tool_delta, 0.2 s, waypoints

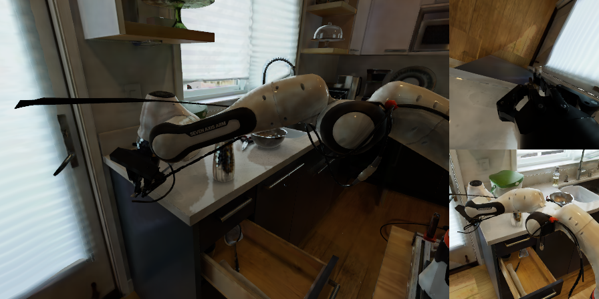R -275 410 645, -32 94 10, -90 -33 28, 21. Camera 419, 0 37 93, 100 -1 0

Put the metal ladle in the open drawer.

R518483436500500502479
